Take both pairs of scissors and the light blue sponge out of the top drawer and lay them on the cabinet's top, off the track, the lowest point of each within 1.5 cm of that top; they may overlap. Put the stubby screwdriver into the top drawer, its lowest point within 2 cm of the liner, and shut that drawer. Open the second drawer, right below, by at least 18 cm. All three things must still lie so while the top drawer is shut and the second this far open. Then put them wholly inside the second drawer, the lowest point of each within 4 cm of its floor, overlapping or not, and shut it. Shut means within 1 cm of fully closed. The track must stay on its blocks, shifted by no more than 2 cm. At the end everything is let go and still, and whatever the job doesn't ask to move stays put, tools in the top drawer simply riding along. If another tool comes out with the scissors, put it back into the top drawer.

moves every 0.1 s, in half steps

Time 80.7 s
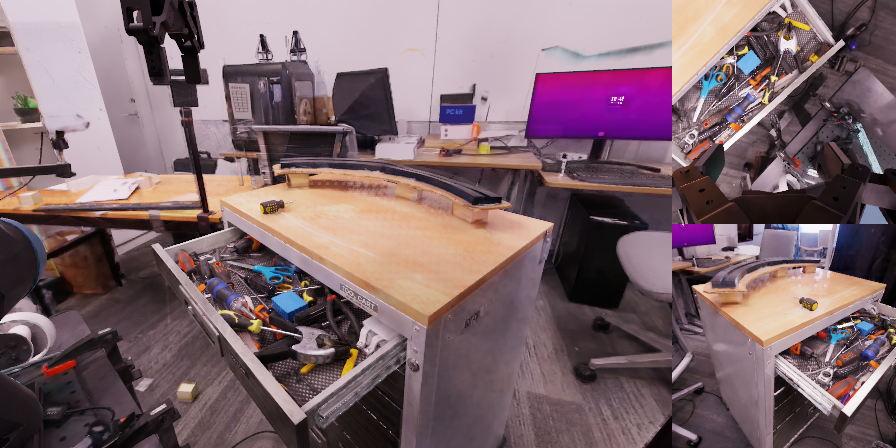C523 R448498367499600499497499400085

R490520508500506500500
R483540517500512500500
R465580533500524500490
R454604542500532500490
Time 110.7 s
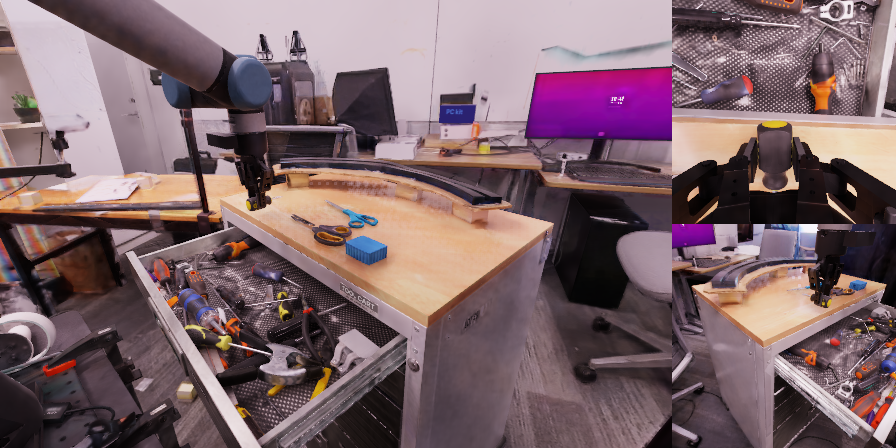C523 R448563435499600499428500570028

R418502391502442500490
R422504401502446498490
R447534432500464498490
R466562455502478498490
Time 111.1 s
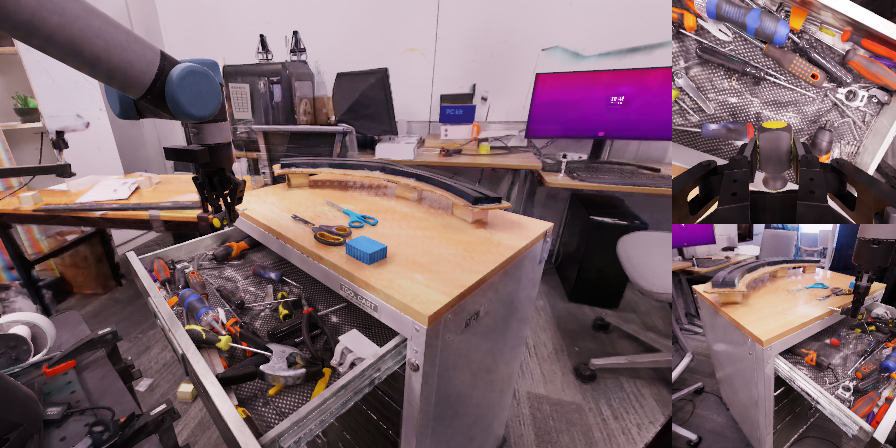C523 R436567419500600500411500546028

R489606484500492500490
R496630492
R500630500
R498612498
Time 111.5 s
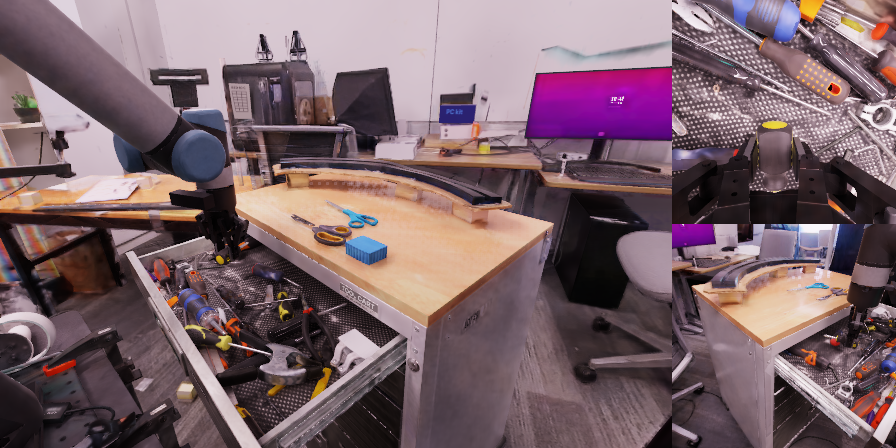C523 R435589417500600500410500543028

R500574500
R500552500
R500522500500500500516
R498512500500500500516
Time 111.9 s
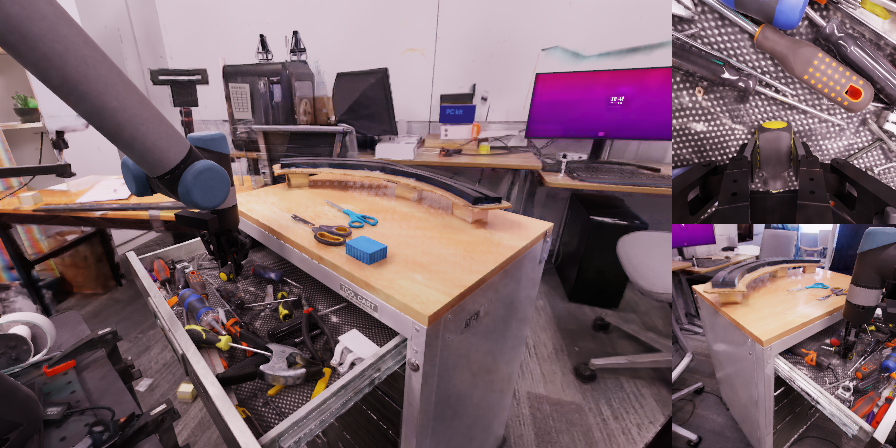C523 R435597417500600500410500543032

R498502500500500500516
R500500500500500500508
hold
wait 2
R500474500
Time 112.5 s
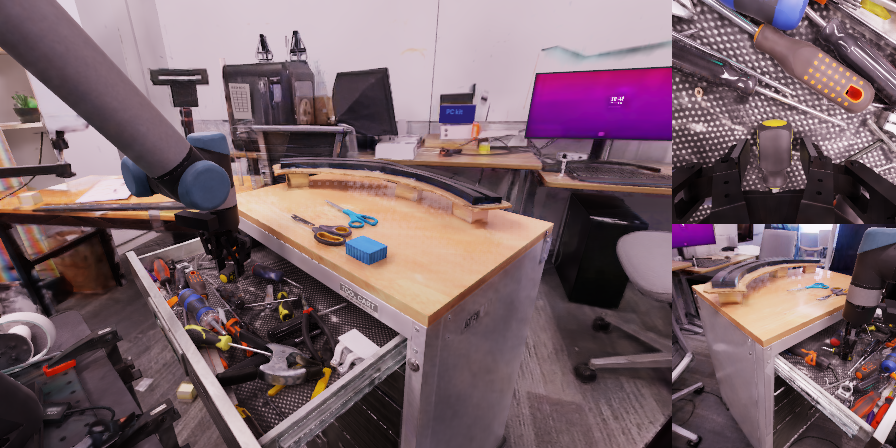C523 R435597417499600500410500543044

R500446500
R494412496
R490398492502504498500
R457420468502514498488
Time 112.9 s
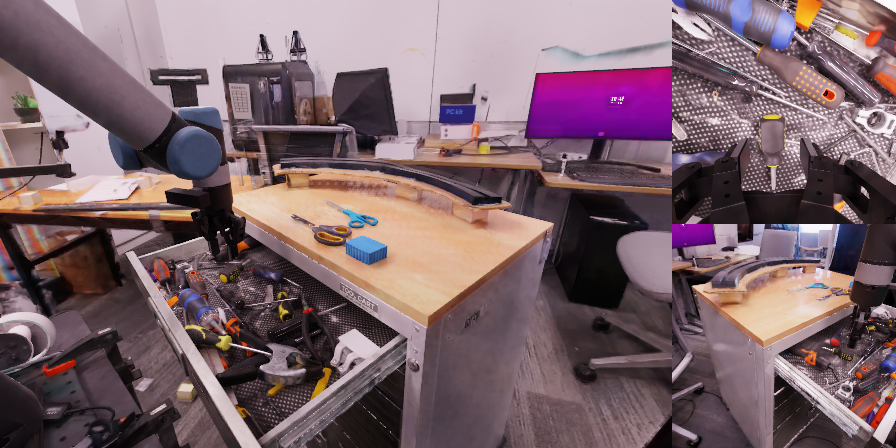C523 R432583415499600500411500545043

R430454445502524498488
R395486420500534500476
R384494411500538500486
R376500405500540500475
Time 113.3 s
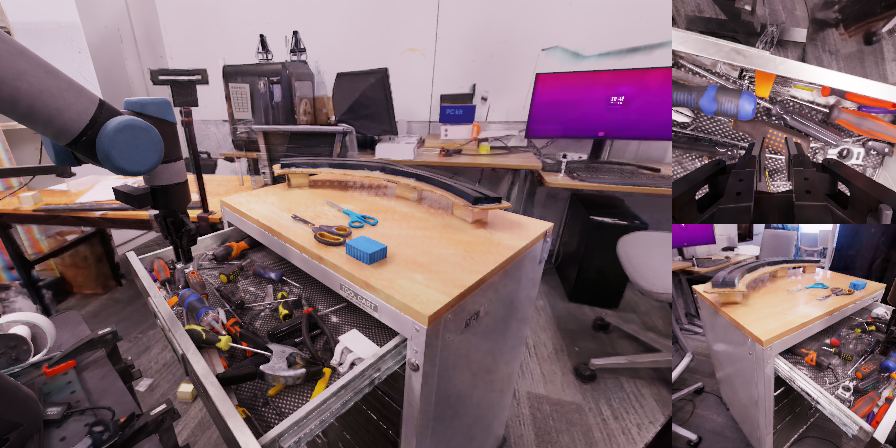C523 R414580401499600500422500563017

R380500407500538500487
R407510428500530500484
R432518449502522500494
R469542477502510498500
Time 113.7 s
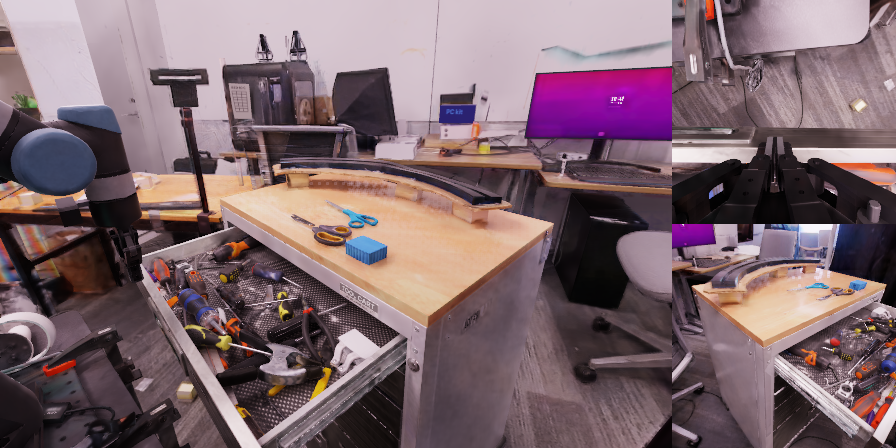C523 R398583389499600500434500575001

R488556494
R506546508
R510522510
R514502511
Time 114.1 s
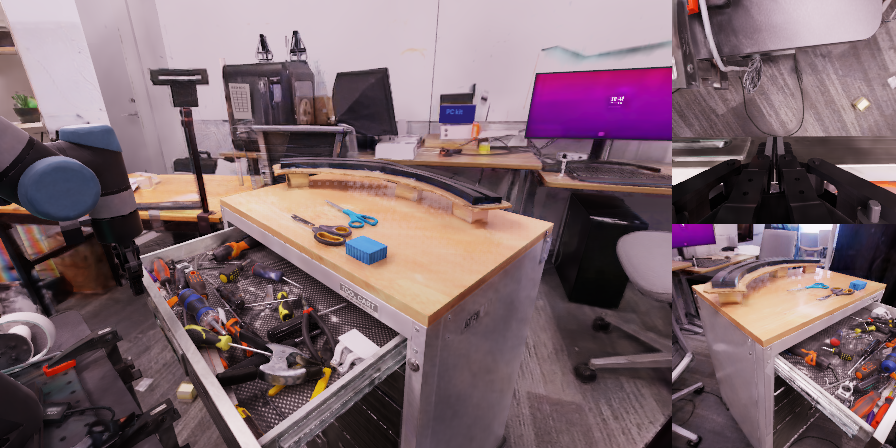C523 R398590389500600500435500576001

R517500513
R521498517
R523498521502502498499
R539498534508502492499
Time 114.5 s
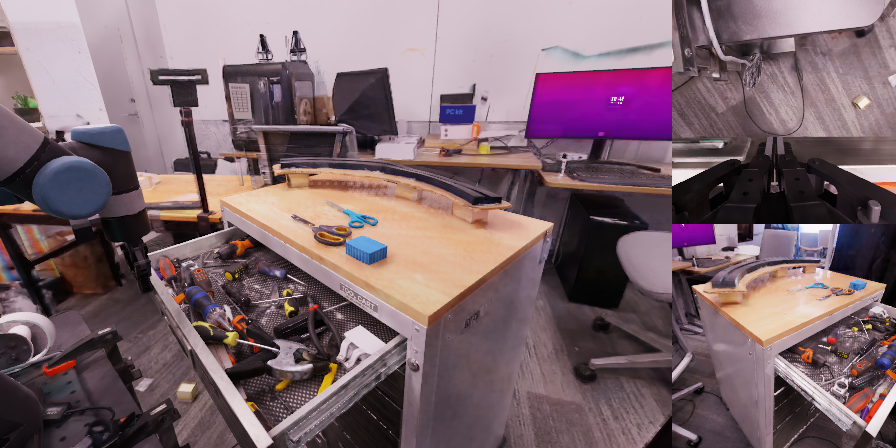C523 R401590392500600500435500576001

R552498544513500485499
R570498559519500479499
R577498565519500477499
R583500569519502475499
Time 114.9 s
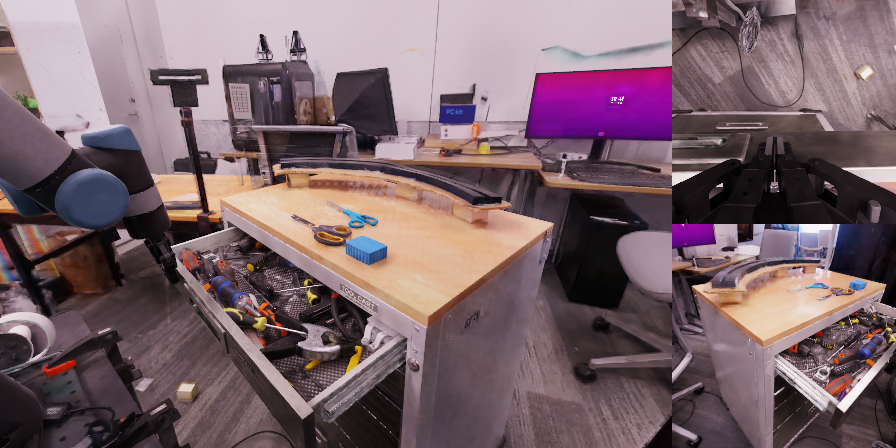C523 R413590401512599511435500576001

R583500569519500475499
R581500567521500475499
R581500569521500477499
R581498567513500483499
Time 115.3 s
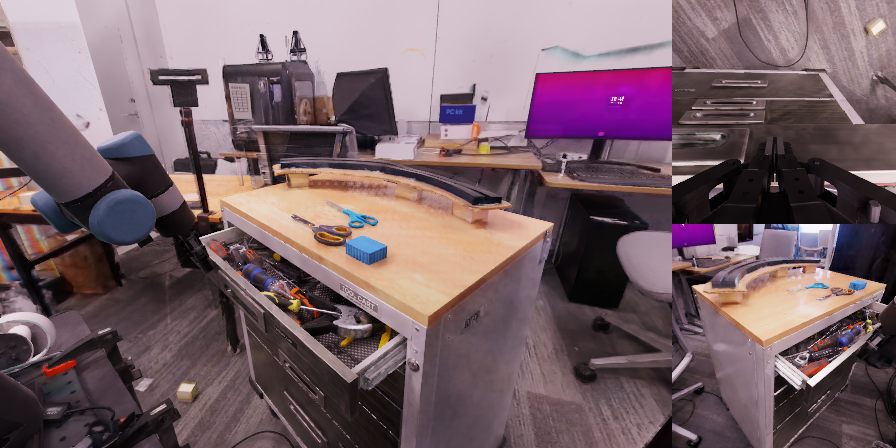C523 R426591413526594523435500576001

R581498567508500492499
R579496565
R577498563
R566498553
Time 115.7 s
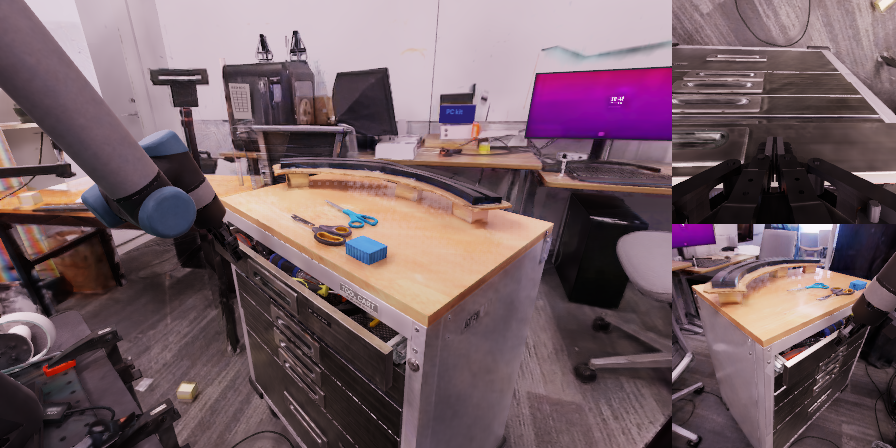C523 R439591424528593524435499576001

R558498546
R543498534
R535498529
R519498515
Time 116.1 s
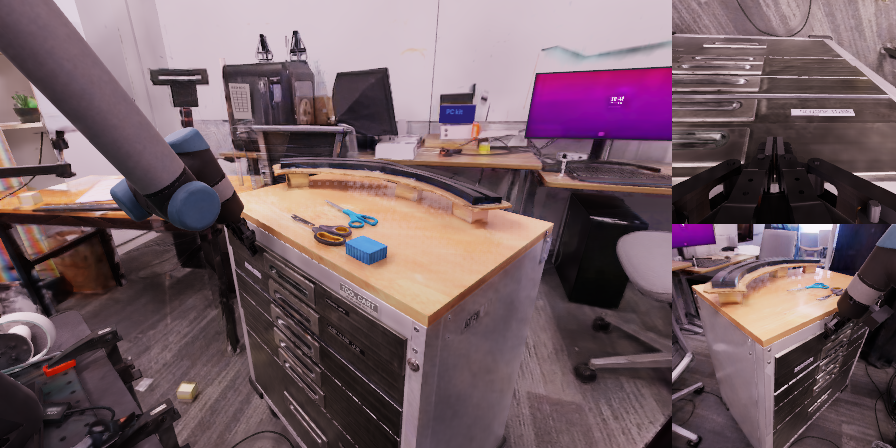C523 R446591430528593525435499576001

R510498508
R504498502
R504498502
R504498502
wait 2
R498514490500500498519
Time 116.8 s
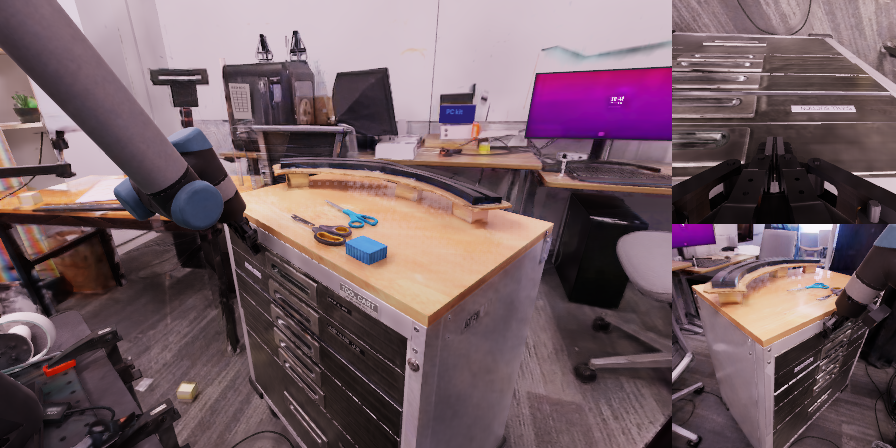C523 R447591430528593525435499576002

R493530478500500498519
R501568468504500496524
R511594468506502494512
R519610469508500490515
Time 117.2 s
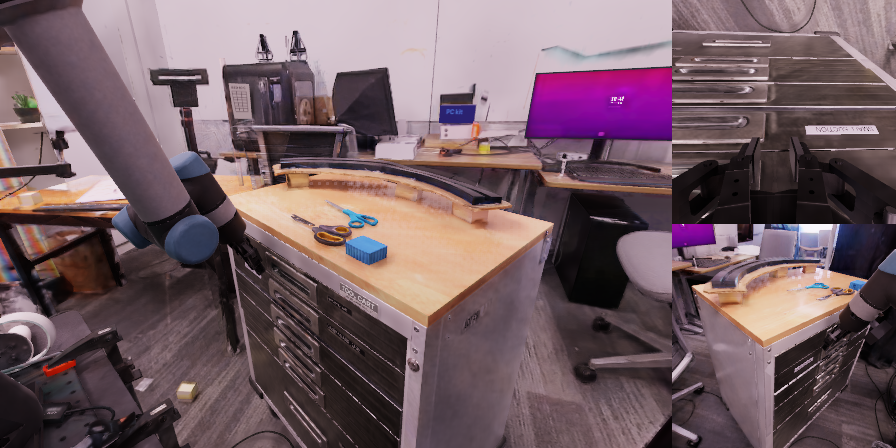C523 R448603426531591527435499576027

R521606471508500490509
R517578479506500492509
R514554489
R510522500
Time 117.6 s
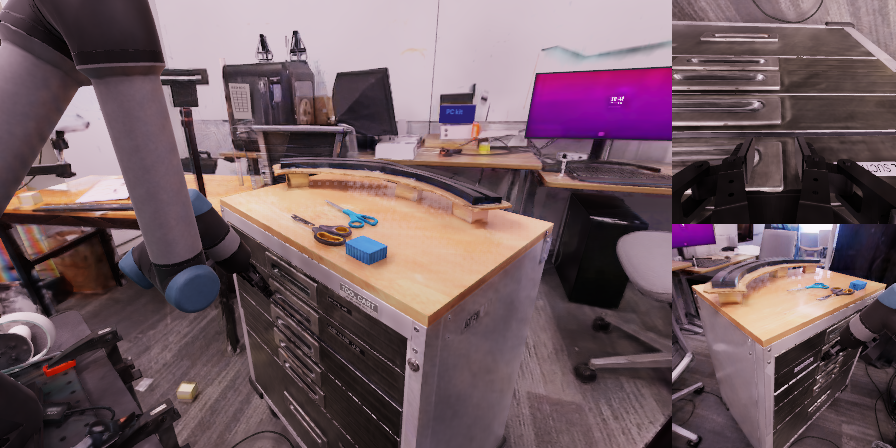C523 R452616423536588530435500576036

R510512504
R504502504
hold
hold
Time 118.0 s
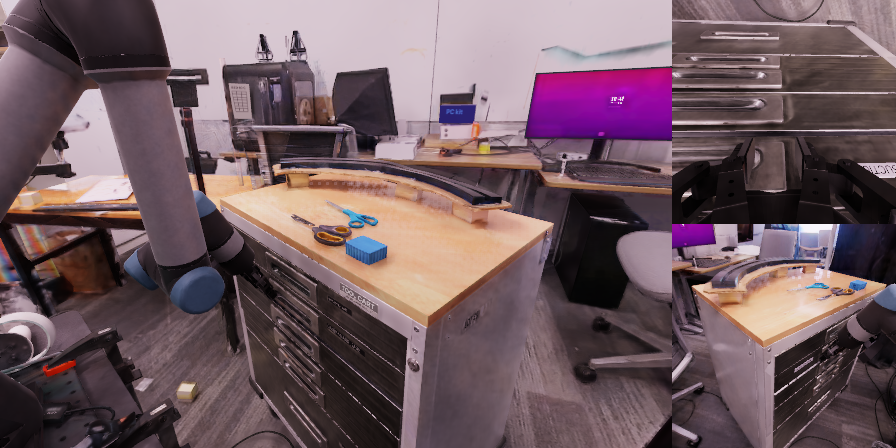C523 R453617424536588530436500576036

hold
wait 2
R498502500500500500464
R498502500500500500464
R498502500500500500467
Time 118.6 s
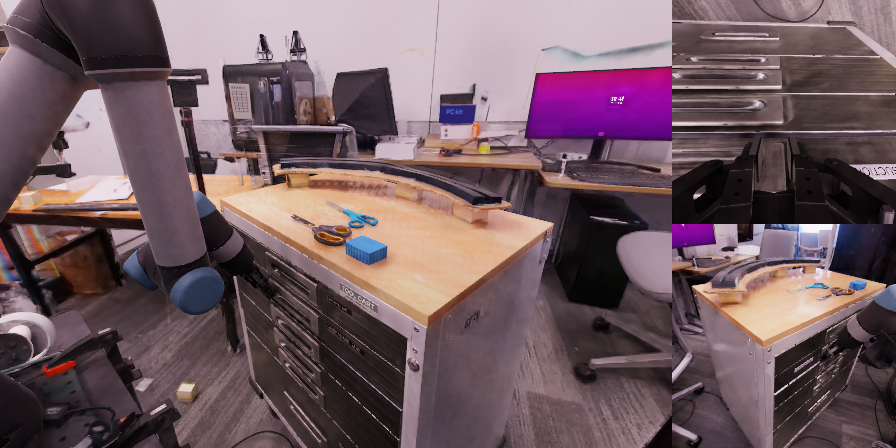C523 R453617423536588530436500576022

R498498498500500500479
R500498500500500500478
R498498498500500500478
hold
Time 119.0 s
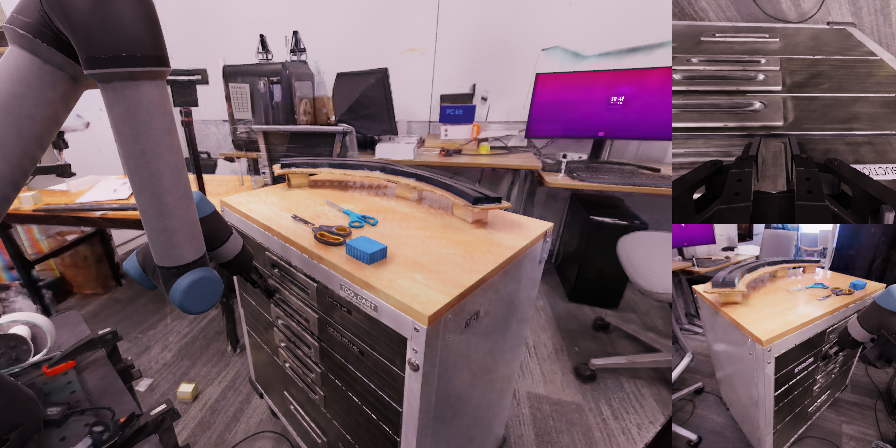C523 R453617423536588530436500576022

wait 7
R481498483
R463498467500500502490
R440496448498500502490
R434496443496500502490
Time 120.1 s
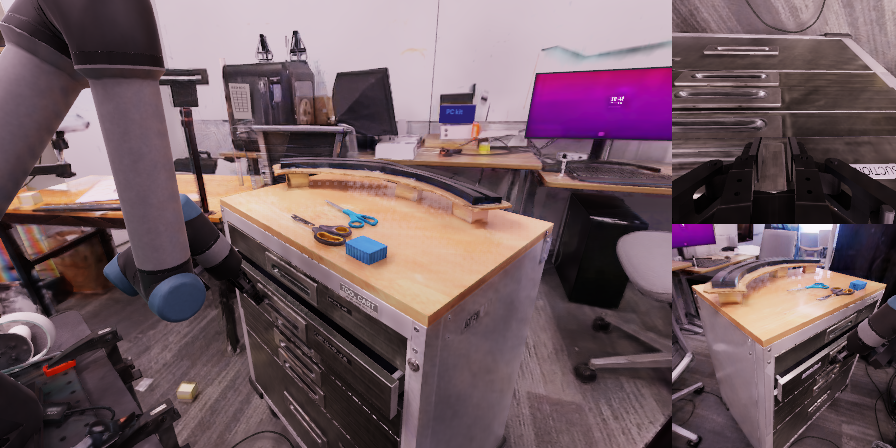C523 R445617417534589529435500576022

R428496439496500502490
R430496441496500504490
R430496439492500506490
R430494439488500510490
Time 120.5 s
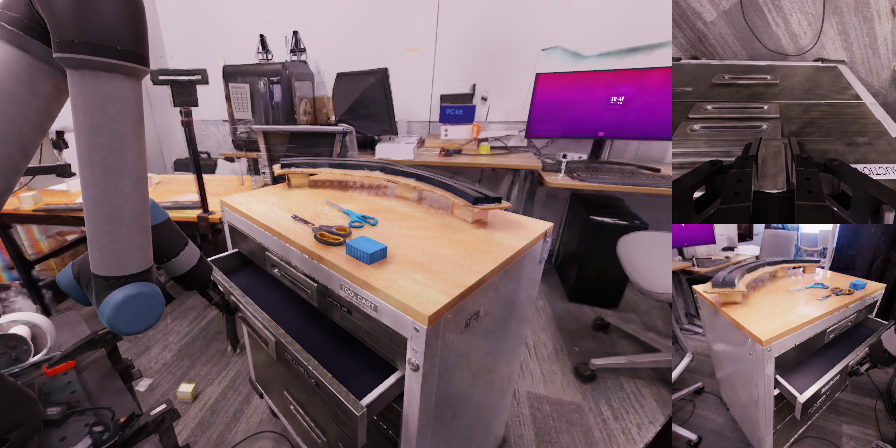C523 R432617405531592525435501576022

R430494439486500511490
R430494439484500513490
R438494446486500511490
R446494454488500508490
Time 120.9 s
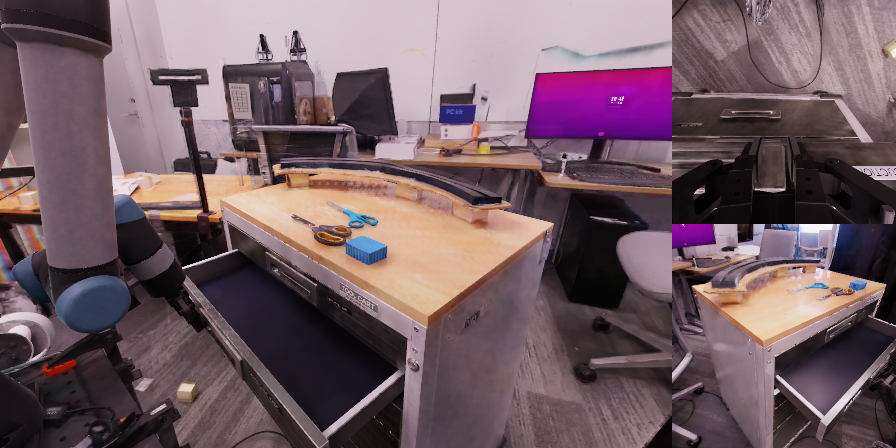C523 R419616395523596516435502576022

R473494475494500504490
R492494492
R506496504
R506496504
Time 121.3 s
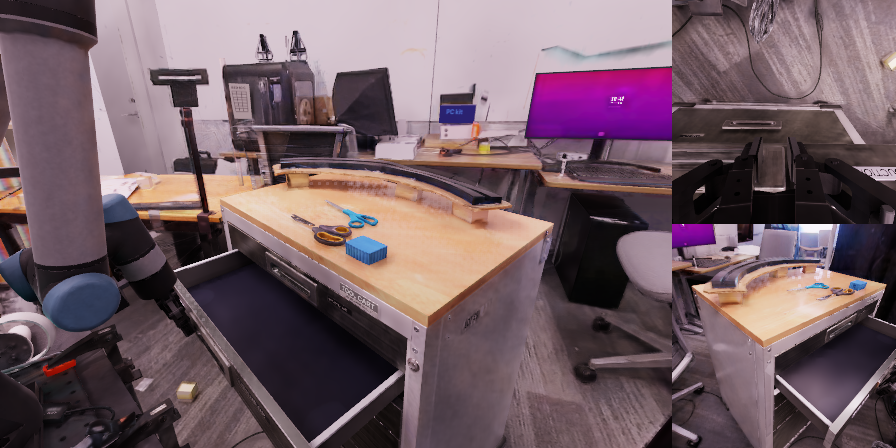C523 R416616392521597514435503576022

R506496504
R506496504
R506496504
R506496504
R506496504
R506496504
R506496504
R506496504
R506496504
R502496502502500498514
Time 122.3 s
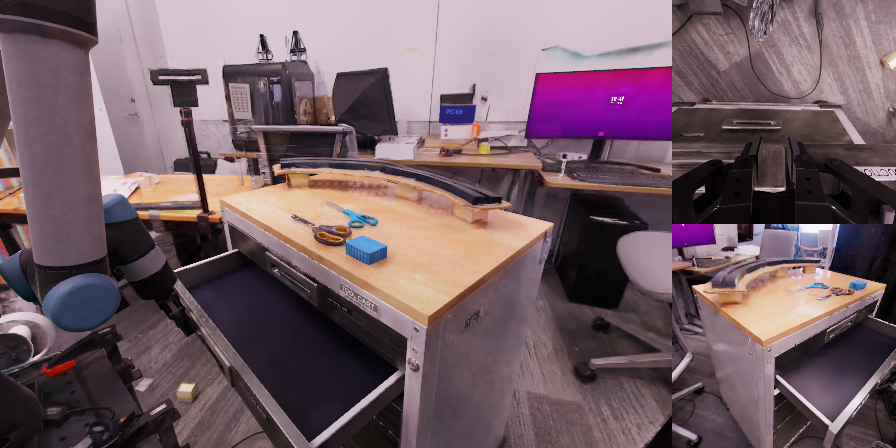C523 R416616392521597514435503576022

R500496498502500498514
R496482494500500498514
R492466492500500500507
R498428498496500508500
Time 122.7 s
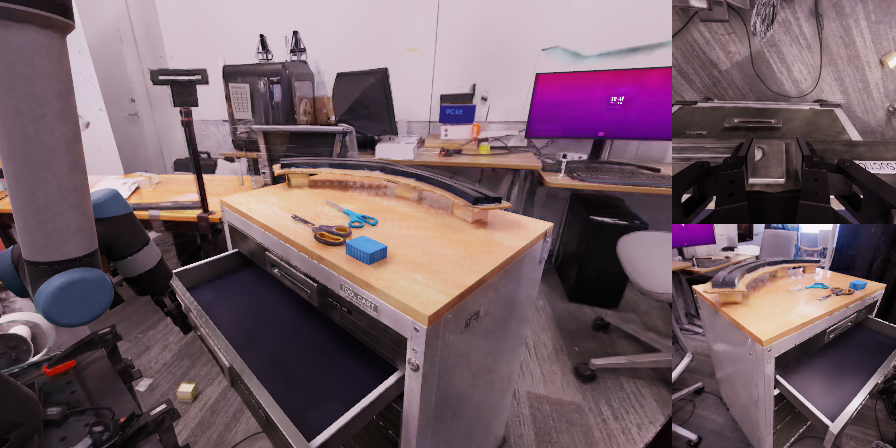C523 R415612391521597514435503576036

R504400502495498516500
R537372515491478516500
R563370522489458514500
R591374530486438509500
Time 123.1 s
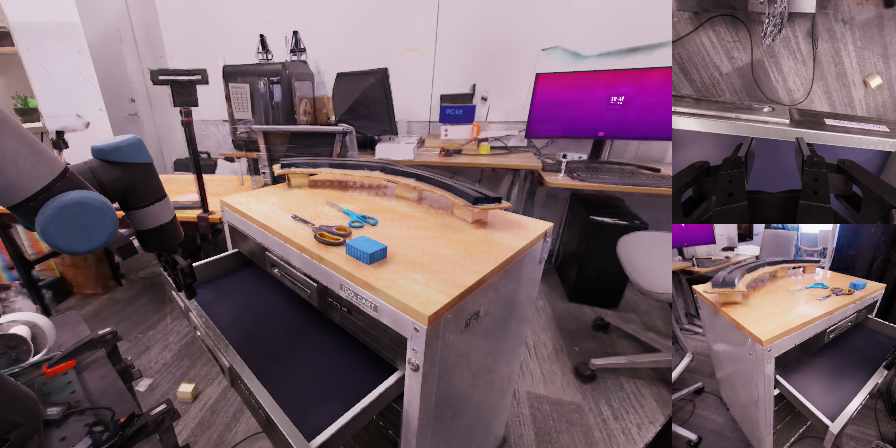C523 R422591394510599510423501564036

R599380532486432509500
R603388534486428507500
R605388534486428509500
R612400540488424506500
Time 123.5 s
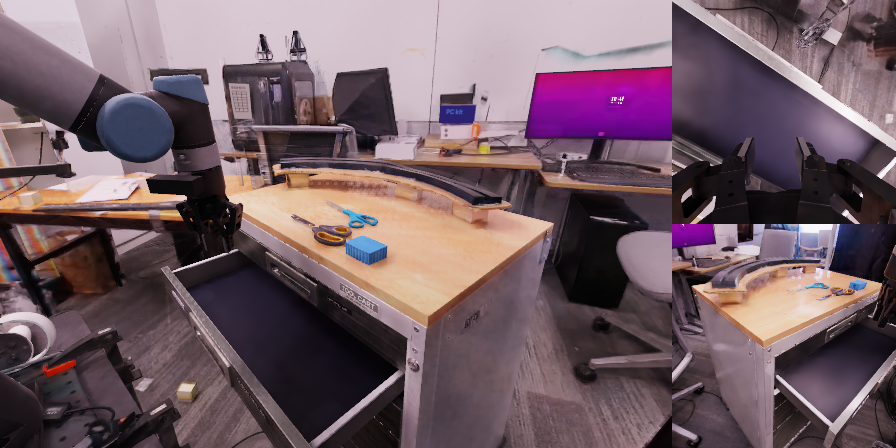C523 R441570400502600504403501523036

R620414545488420504500
R630446557492416502493
R637466565496414502493
R637486567498414502487
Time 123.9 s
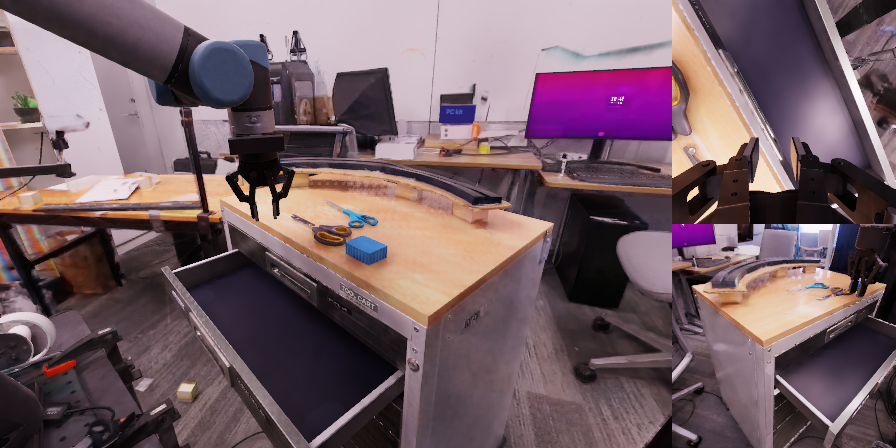C523 R464559411500600500404500470029

R635490565500416500493
R604496550500436500494
R575498535500454502500
R535502517498480502500
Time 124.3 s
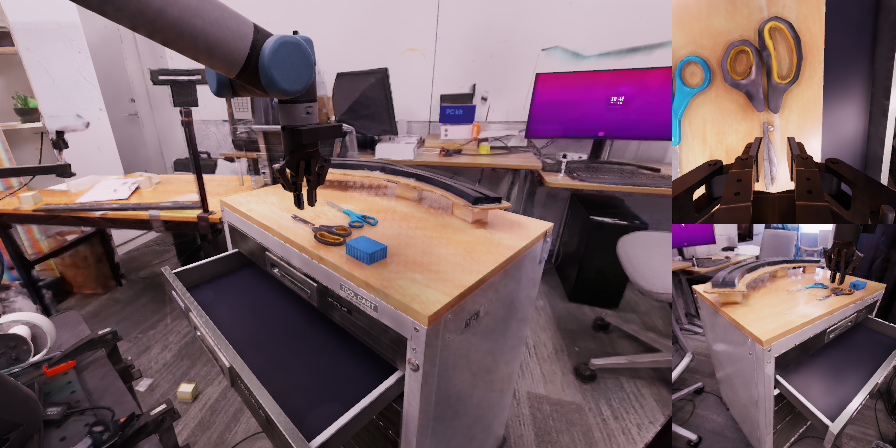C523 R482558419500600500423501437022

R516504507498492502500
R500504500
R500504500
R500504500
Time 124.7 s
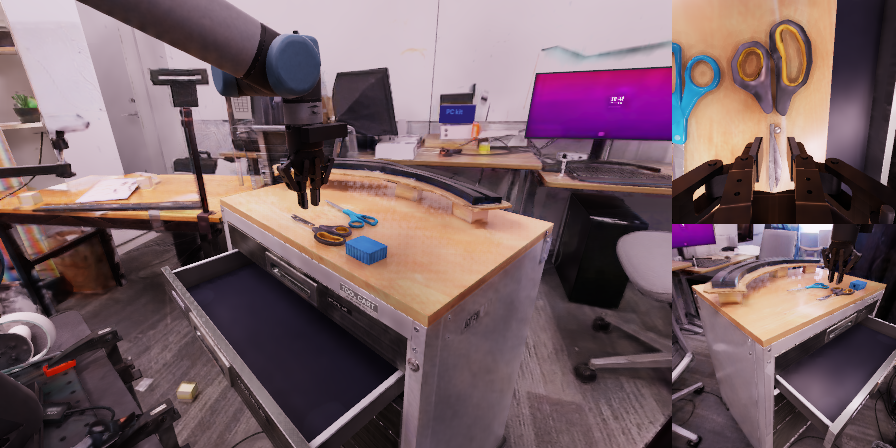C523 R483558420500600500424500435022

R500504500
hold
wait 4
R502518502
R504538502
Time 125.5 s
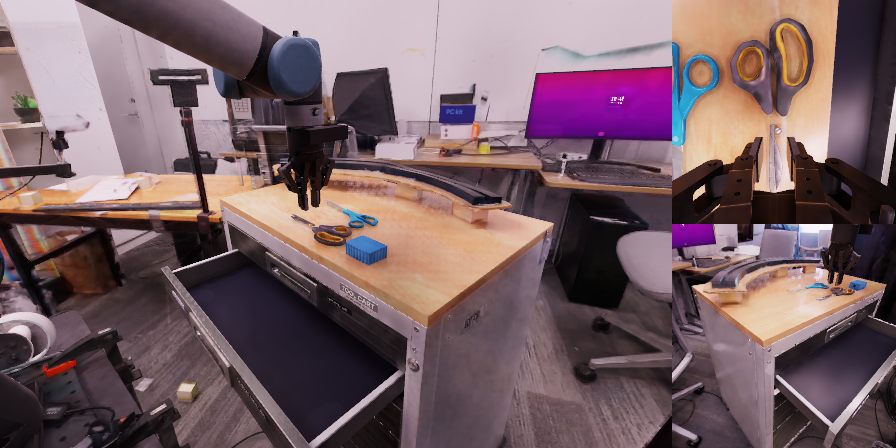C523 R483560420500600500424500435022

R502554502
R500556500
R498544498
R498534498
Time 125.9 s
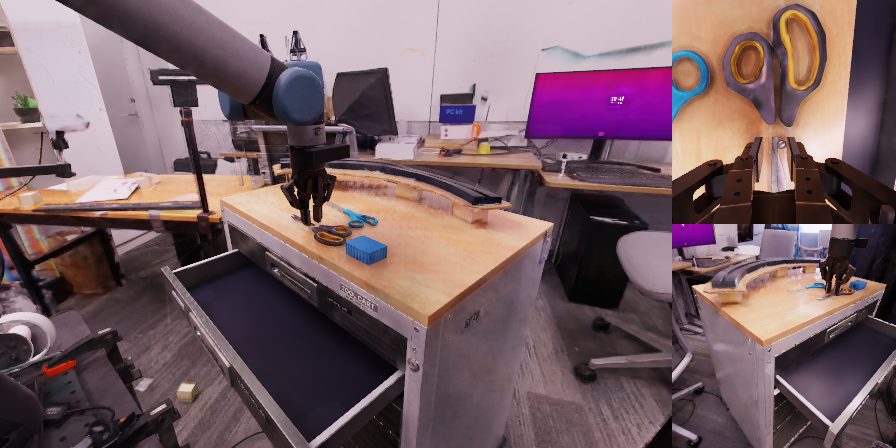C523 R484568420500600500424500436022

R498518498
R498510498
R496504498
R496504498
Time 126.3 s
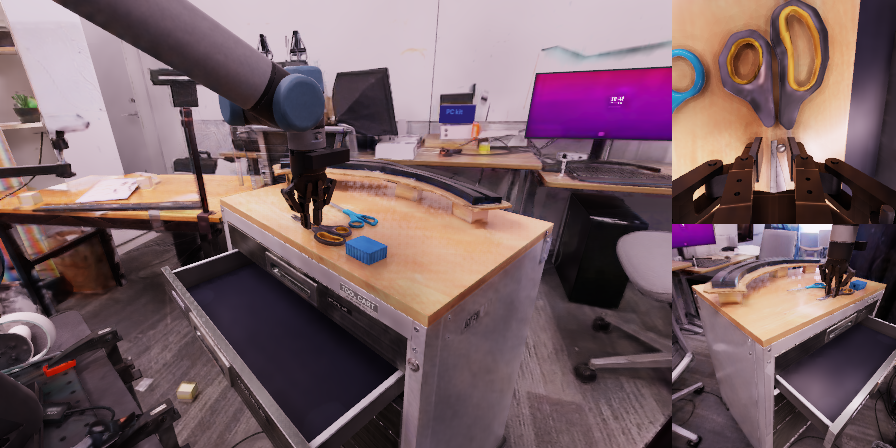C523 R483570420500600500424500436022

hold
hold
R498500500500500500478
R498498500500500500478
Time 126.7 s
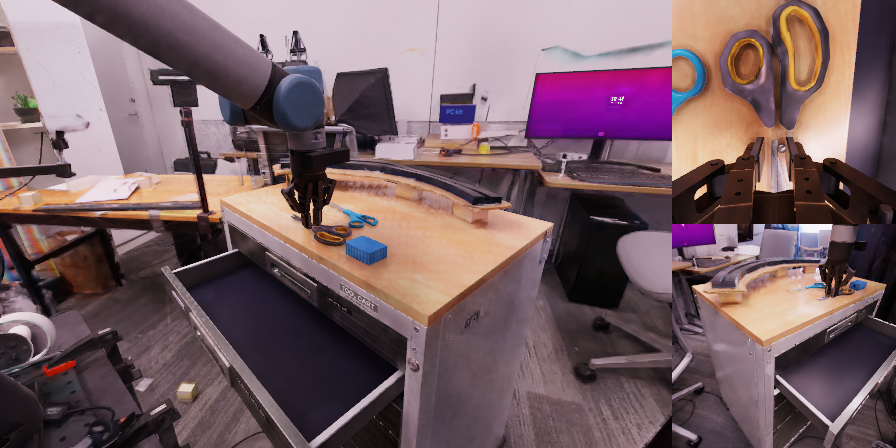C523 R484570420500600500424500436013

R498498498500500500481
R496500498500500500494
R496500498500500500494
R498498498500500500494
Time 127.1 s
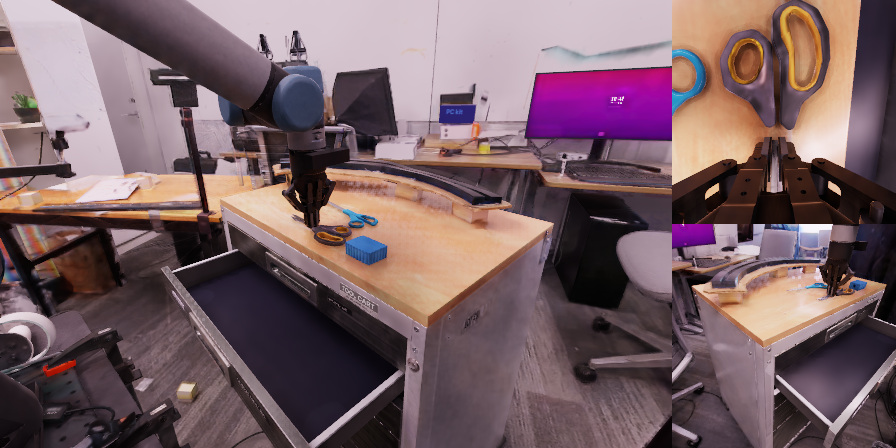C523 R484569420500600500424500436006

R496478498
R494458496
R477456475
R460468456
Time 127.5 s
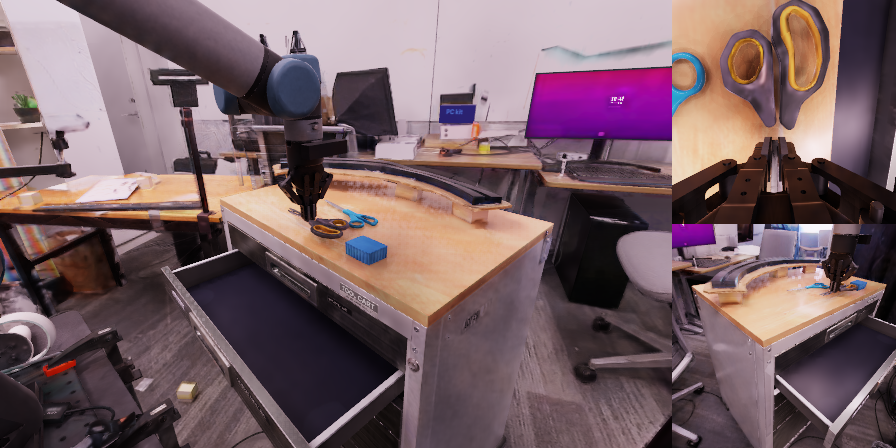C523 R481565418499600500424499436006

R433482423
R418488405
R408494392
R410496392
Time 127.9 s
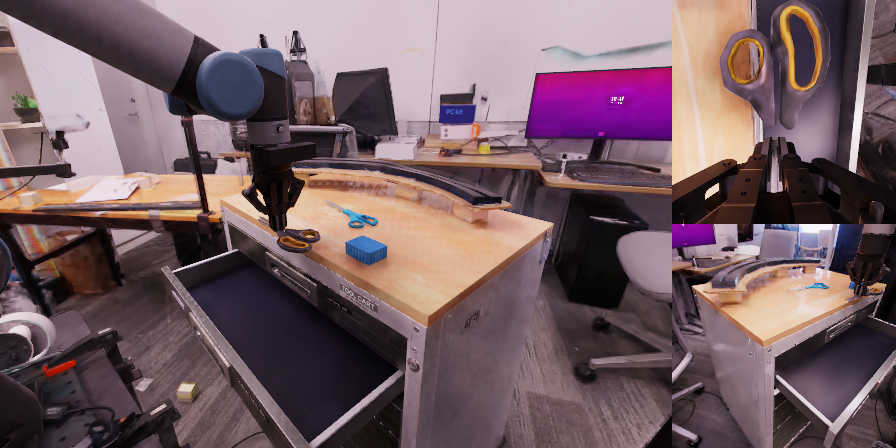C523 R466564400499600500424499436006

R430522411
R453548430
R484594457
R503618468
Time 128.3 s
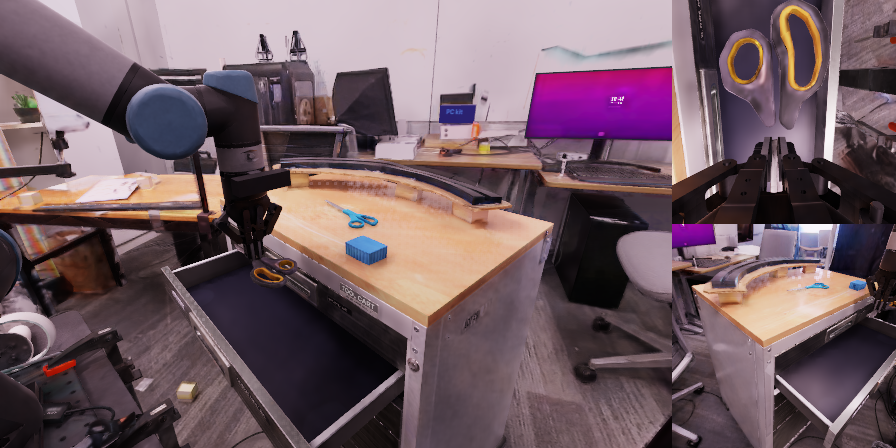C523 R458575388500600500424500436006

R515640477
R517642479
R513646481
R509644486
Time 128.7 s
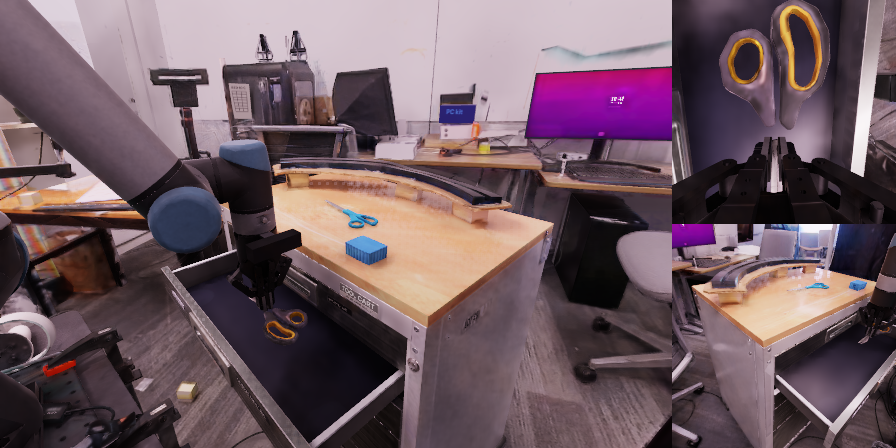C523 R461601385500600500424500436006

R504628492
R500610496
R500572500
R498548498
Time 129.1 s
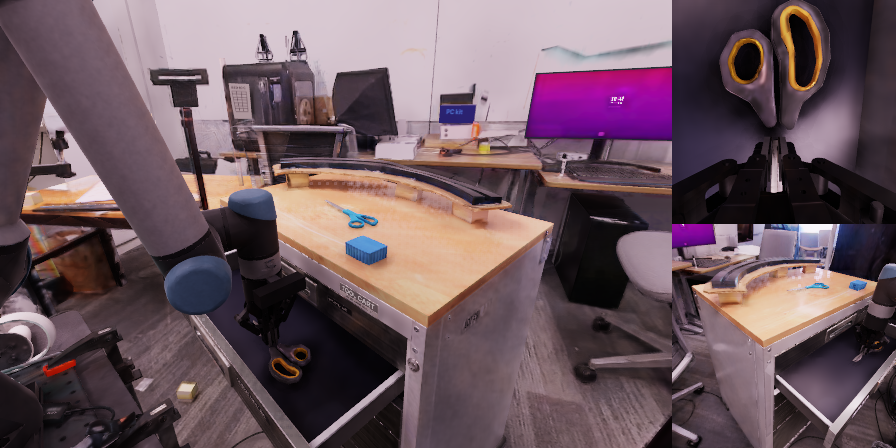C523 R462619384500600500424500436006

R500520500500500500518
R500510500500500500518
R500502500500500500518
R500500500500500500506
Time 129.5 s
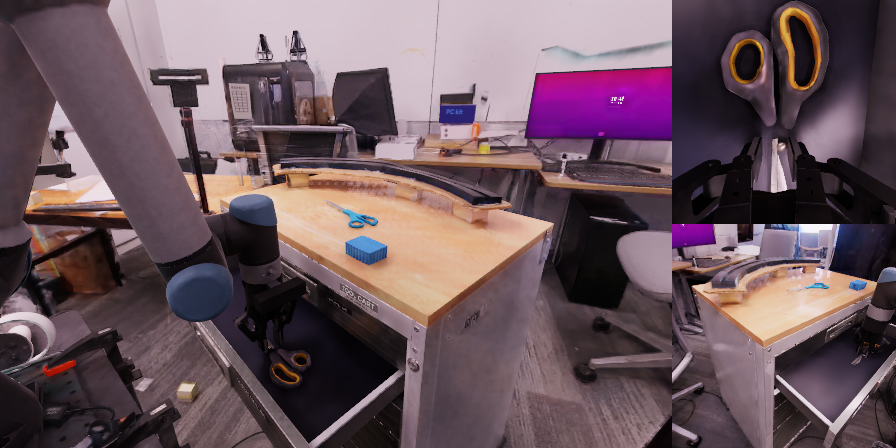C523 R462621384500600500424500436024

hold
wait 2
R502476500
R502454500
R510412494
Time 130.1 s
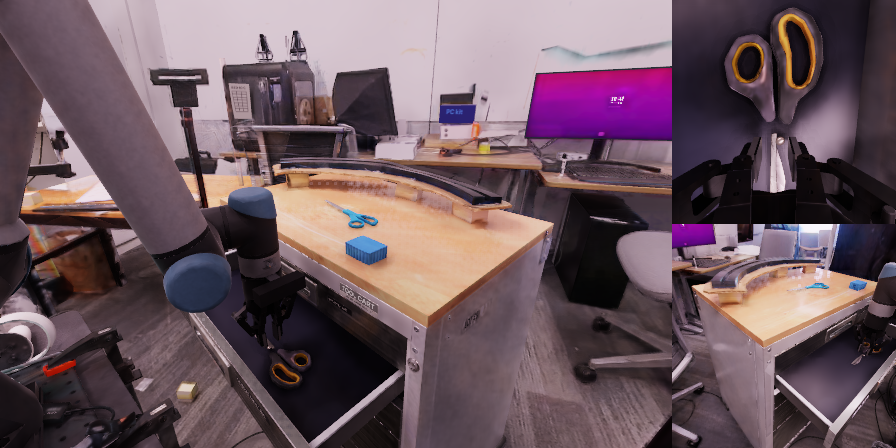C523 R461616384499600500424499436024

R515386485
R527364475
R531360469
R535358465
